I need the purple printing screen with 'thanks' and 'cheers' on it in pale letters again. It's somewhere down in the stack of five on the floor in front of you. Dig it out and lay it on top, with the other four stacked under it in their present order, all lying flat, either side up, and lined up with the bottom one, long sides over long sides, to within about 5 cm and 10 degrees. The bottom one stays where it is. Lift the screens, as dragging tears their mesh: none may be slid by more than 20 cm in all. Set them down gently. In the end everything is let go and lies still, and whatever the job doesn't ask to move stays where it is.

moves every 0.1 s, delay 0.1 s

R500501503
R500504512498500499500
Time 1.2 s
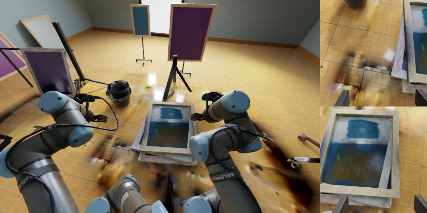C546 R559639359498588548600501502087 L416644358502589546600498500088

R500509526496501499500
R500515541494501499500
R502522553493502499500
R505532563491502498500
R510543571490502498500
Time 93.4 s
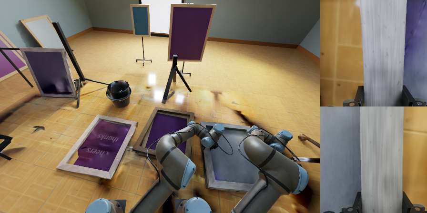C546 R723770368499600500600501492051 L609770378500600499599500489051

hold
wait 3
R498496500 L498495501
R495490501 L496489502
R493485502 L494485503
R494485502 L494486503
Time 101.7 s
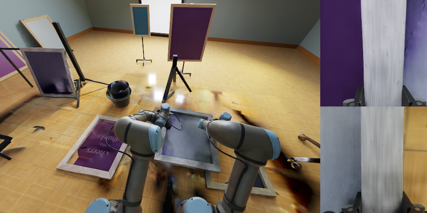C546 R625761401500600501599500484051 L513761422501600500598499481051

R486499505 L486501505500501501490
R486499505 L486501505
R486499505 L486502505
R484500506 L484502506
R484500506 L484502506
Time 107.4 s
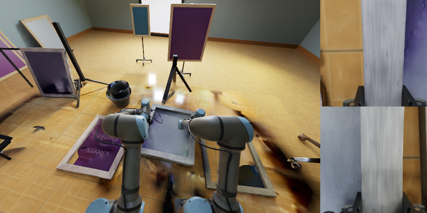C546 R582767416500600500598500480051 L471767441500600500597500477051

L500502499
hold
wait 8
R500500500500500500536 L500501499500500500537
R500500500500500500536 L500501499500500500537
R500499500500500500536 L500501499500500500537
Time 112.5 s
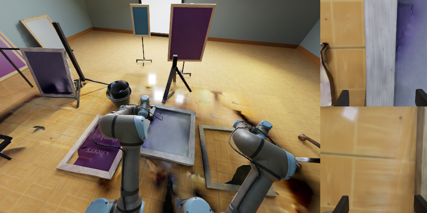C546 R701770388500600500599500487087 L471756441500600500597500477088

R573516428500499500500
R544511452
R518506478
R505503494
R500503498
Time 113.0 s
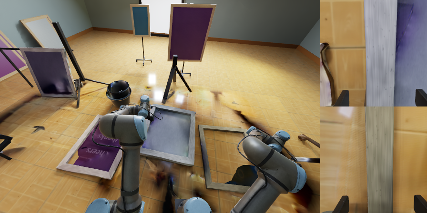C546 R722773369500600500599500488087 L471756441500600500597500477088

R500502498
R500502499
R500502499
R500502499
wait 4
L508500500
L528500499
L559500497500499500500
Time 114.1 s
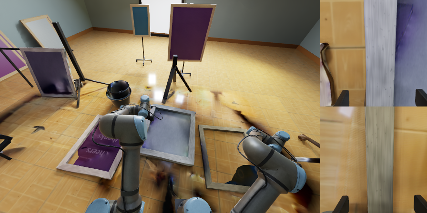C546 R722774368500600500599500488087 L472755441500600500597500477088

L591503491499498500500
L617503482499497499500
L636503470500497499500
L648503455500496500500
L599503466
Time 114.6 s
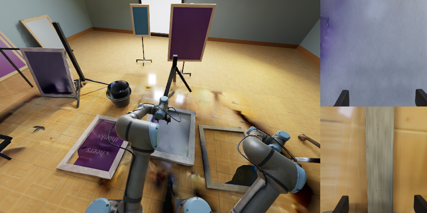C546 R722774368500600500599500488087 L518755436501600500598499481088

L600504455499497500500
L608504441500498500500
L599504446
L590504439500498501500
L588504430499497501500
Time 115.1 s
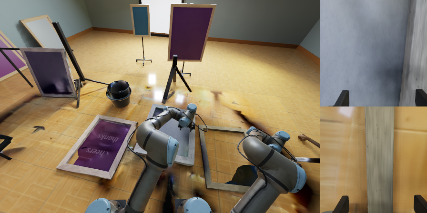C546 R722774368500600500599500488087 L565755416500600500599500485088

L580504436
L567504439
L558504441500498500500
L568504429
L540504453
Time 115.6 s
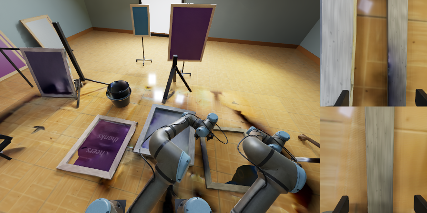C546 R722774368500600500599500488087 L600755389500600500599500488088

L518503478
L505503493
L501504498
L500504498
L500504498
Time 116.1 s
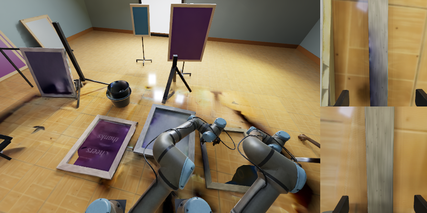C546 R722774368500600500599500488087 L607755381500600500599500489088

L500503498
L501502498
hold
hold
hold
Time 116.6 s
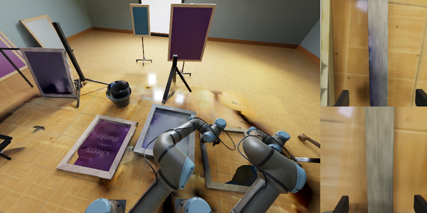C546 R722774368500600500599500488087 L607756381500600500599500489088

hold
L500519501
L500553501
L499568500
L498547499
L499515499
hold
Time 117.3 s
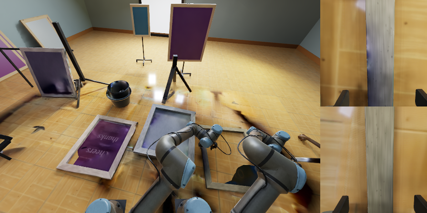C546 R722774368500600500599500488087 L607774381500600500599500489088

hold
hold
R500506500500500500485 L500506500500500500485
R500512500500500500485 L500512500499499500485
R501517500500500500485 L500517500499499500485
R501516500 L500517500
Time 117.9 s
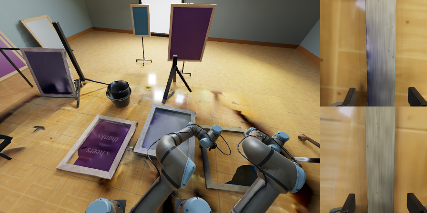C546 R722777368500600500599500488072 L607776380500600499599500489073

R501515501 L499516502
R500514501 L499514502
R500513501 L499512502
R500512501 L499511501
R500508501 L499509501
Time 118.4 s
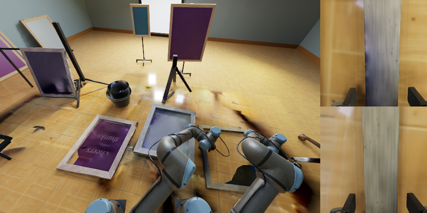C546 R722783368500600500599500488071 L607783380500600499599500490072

R500505501501499500491 L499506501500500500491
R500503501501499500491 L500504502500500500491
R500503500500499500483 L500502502500500500483
R500503499500500500491 L500501502500500500491
R500500500500500500481 L499500501500500500482
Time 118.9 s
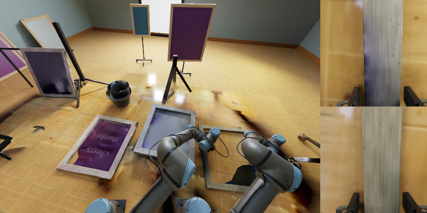C546 R723785368500600500599500489058 L608785380500600499599500490059

R500499501500500500489 L499499501500500500489
R499498500500500500476 L499498501500500500477
R499497500500500500484 L499497501500500500485
R499496501500500500460 L499496501500499500460
R500494501500500500460 L499494501500499500460
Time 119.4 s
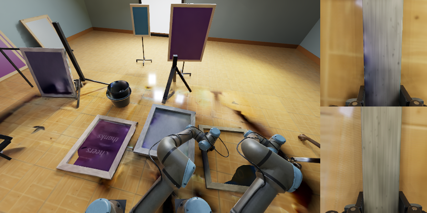C546 R723785368500600500599500489046 L607785380500600499599500489046

R500488501500500500460 L500488501501499500460
R501482502 L500483502
R501479502 L501479502
R501479501 L500480501
R501485501 L500486501
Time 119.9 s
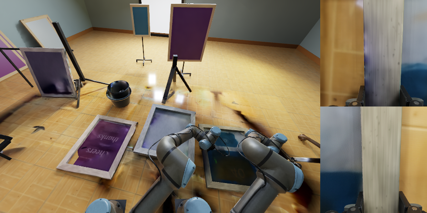C546 R722781368499600500599501489046 L607780380500600499600500490046

R501491501 L500492501
R501496501 L500497501
R501497501 L500497501
R501497501 L500497501
R501497501 L500497501
R501497501 L500497501
R501497501 L500497501
R501498501 L500498501
hold
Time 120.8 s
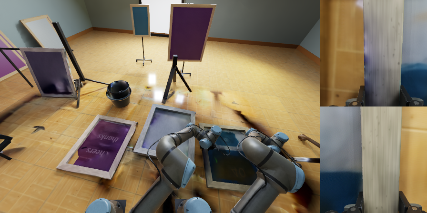C546 R722778368499600500599501489046 L607778380500600499600500490046

R501498501
R501498501
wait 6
R500492501 L500493501
R500486501 L500487501
R500481501 L499482501
R500482501 L499481501
R499482501 L499482501
R499482501 L499482501
R499482501 L499482502
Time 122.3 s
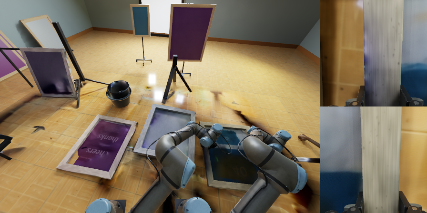C546 R722771368499600500599501489046 L607771380500600499600500490046

R498482502 L497482503
R496483502 L495483503
R495482503 L494483504
R495483502 L494483504
R495483503 L494483504
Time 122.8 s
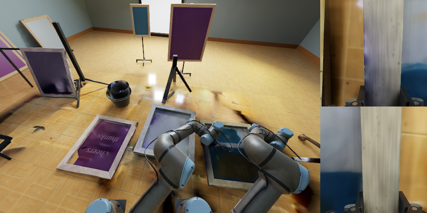C546 R721764369500600500599500489046 L606764381500600500600500490046

R495484502 L494484504
R493485503 L492486505500501500490
R491487504 L490487506
R489488505 L488488507
R489487505 L488487507
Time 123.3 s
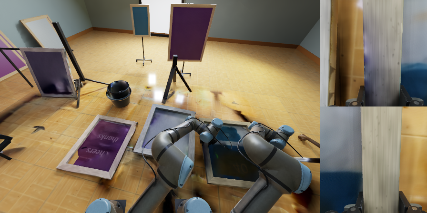C546 R717758370499600500599501489046 L602758382500600499599500489046

R489487505 L489487507
R488490505500501500490 L487490507
R486494506 L486494508
R485496506 L484496509
R485495507 L485496509
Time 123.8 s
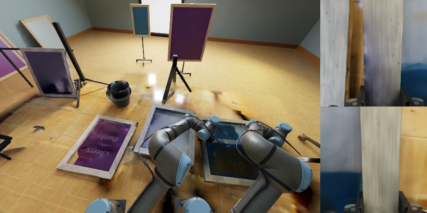C546 R712754372499600500599501488046 L597754385500600499599500489046

R485495507 L484495509
R489496505 L488496508
R488497505 L488497508500501500490
R488498505 L487498508
R485498507 L484498510
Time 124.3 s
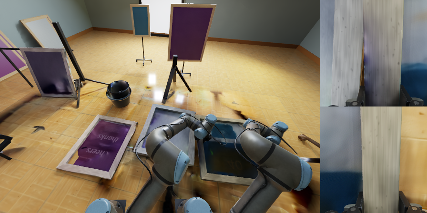C546 R706753374499600500599501488046 L591753387500600499599500489046

R485499507500501499490 L484499509
R486498507 L485499509
R485499506 L484499509
R486498507 L485498509
R487499506 L486498508
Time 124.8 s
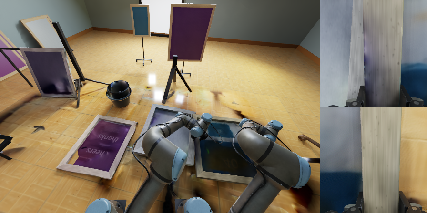C546 R699753376500600500599500487046 L584753390500600499599500488046

R487498506 L487498508
R487499506 L486499508500501500490
R485499506 L485499509
R485499506500501500490 L484499509
R485498506 L484498509
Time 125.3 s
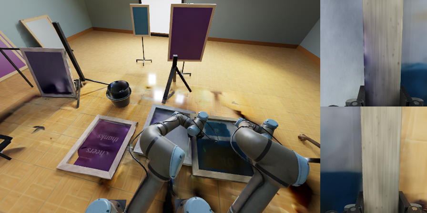C546 R693753379500600500599500487046 L578753393499600499599500487046

R485499507 L484498509
R485499507 L484498509
R487499506 L486499509
R487499506 L486498509
R486499506 L486499509501501499490
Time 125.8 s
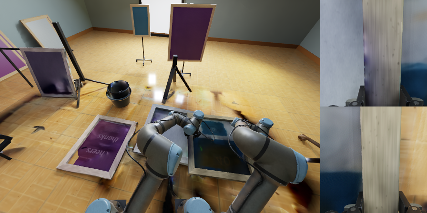C546 R686753381500600500599500486046 L571753396500600498599500487046

R484499506 L484498510
R485499506 L484498510
R485499507501501500490 L484498509
R485499506 L484499509
R485499506 L484499509
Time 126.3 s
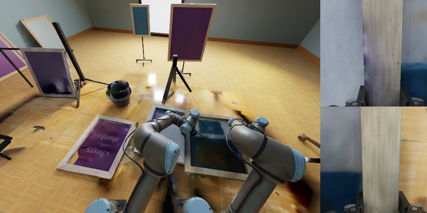C546 R679753383499600500599500485046 L565753399500600499599500486046

R487499506 L486499508
R486499506 L486499508
R486499506 L485499509
R485499506 L484498509
R485499506 L484498509
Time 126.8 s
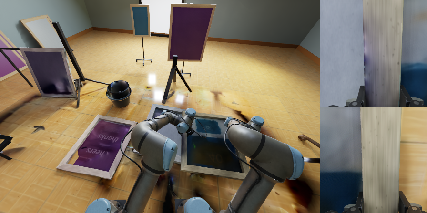C546 R673753386500600500599501485046 L558753402500600499599500486046

R485499506 L484498509500501500490
R485499506500501500490 L484499510
R485499506 L484499510
R486499506 L486499508
R486499506 L485499508
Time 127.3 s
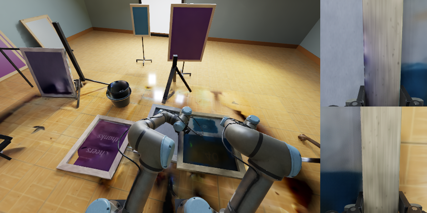C546 R666753388499600500599501484046 L551753405500600499599500485046

R486499506 L485499509
R485499507 L484499509
R485499507 L484498509
R484499506 L483499509
R484499506500501500490 L484499510501501500490
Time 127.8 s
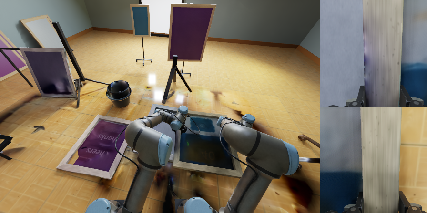C546 R659753390499600500599501484046 L545753408500600499599500485046

R485499506 L484499510
R486499506 L486498509
R487499506 L485499507
R486499506 L485499508
R485499506 L484499508
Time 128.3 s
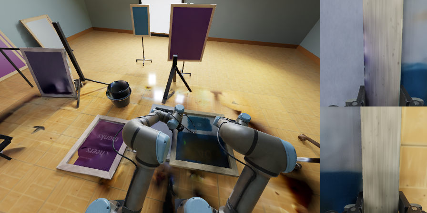C546 R652753392499600500599501483046 L538753411500600499599500484046

R485499506 L484499509
R485499506 L484499509
R484500506500501499490 L483499509
R484499506 L483499509
R486500505 L485499509500501500490
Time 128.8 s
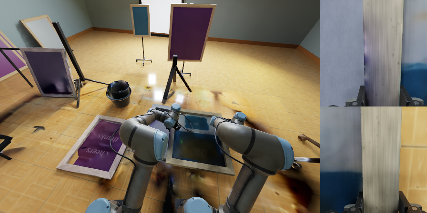C546 R645753395500600500598500483046 L532753414500600499599500484046

R487499506 L486498509
R486500506 L485498509
R485499506 L484499509
R485500506 L484499509
R485499506 L484499509
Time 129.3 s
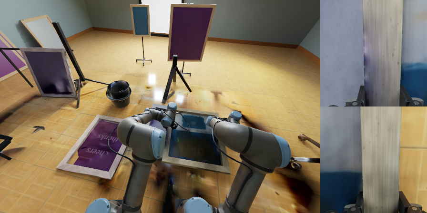C546 R639753397500600500598500482046 L525753417500600499599500483046

R485499506500501500490 L484498509
R485499505 L484498509
R486500505 L485499508
R486500506 L485499508501501500490
R485500506 L485499509
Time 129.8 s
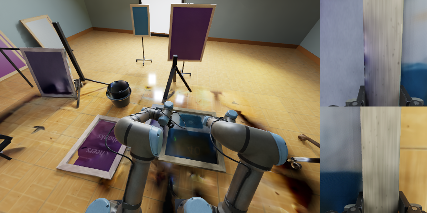C546 R632753399500600500598500481046 L519753420500600499599500483046

R485499506 L484498509
R485499506 L484499509
R485499506 L484499509
R484500506 L483499510
R484500506500501500490 L484499509
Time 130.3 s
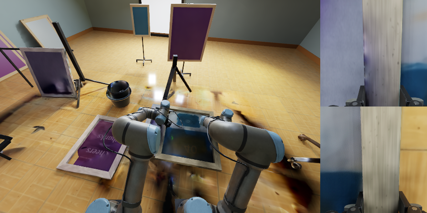C546 R626753402500600500598500481046 L512753423500600499598500482046

R485500505 L485499508
R486499505 L485499508
R486499505 L485499508
R484499506 L484499509500501500490
R484500506 L484499509
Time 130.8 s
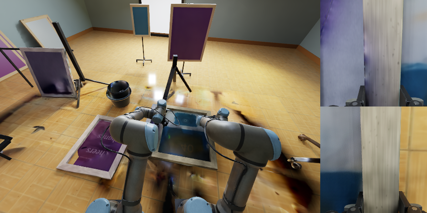C546 R619753404500600500598500480046 L505753426500600499598500482046

R484500506 L484499509
R485500506 L484499509
R485500506 L484499509
R486500505500501500490 L485499509
R486500505 L485500509
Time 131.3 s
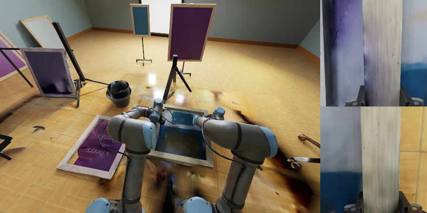C546 R612753407500600500598500480046 L499753429500600499598500481046

R485500505 L485500509
R484500506 L484501509
R484500505 L484500509500501500490
R485500505 L484500509
R485500505 L484500509
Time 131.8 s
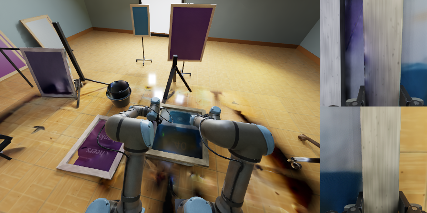C546 R605753409500600500598500479046 L492752432500600499598500480046

R485500506 L484501509
R486500505 L485501508
R486499505500501500490 L485501508
R485500505 L485501508
R484500506 L484501509
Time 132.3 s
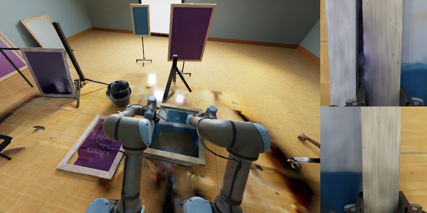C546 R599753411500600500598500479046 L486752434500600499598499480046

R484500506 L484501509
R484500506 L484501509501501500490
R484500506 L483501509
R485500506 L484501509
R487500505 L486501507
